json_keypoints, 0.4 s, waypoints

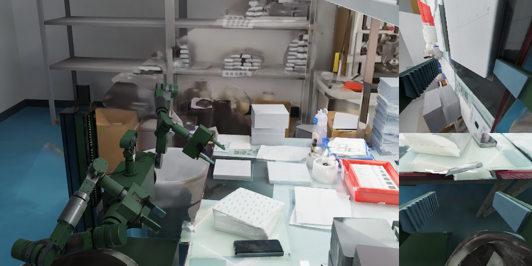R 303 -430 38, 80 0 -60, -1 -100 -1, 86. L 466 154 55, 84 -1 -54, -54 1 -84, 86. Base. Camera 610 -1779 873, -11 93 -34, 99 12 0
{"right": {"points": [207.3, -430.1, 110.4, 303.8, -377.0, 39.2, 302.9, -482.9, 37.7]}, "left": {"points": [365.7, 155.5, 120.1, 437.5, 154.9, 10.3, 495.2, 153.8, 99.2]}, "base": [0.0, 0.0, 0.000]}

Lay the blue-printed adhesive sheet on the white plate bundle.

{"left": {"points": [360.1, 155.7, 136.4, 432.0, 155.1, 26.7, 489.6, 153.9, 115.6]}}
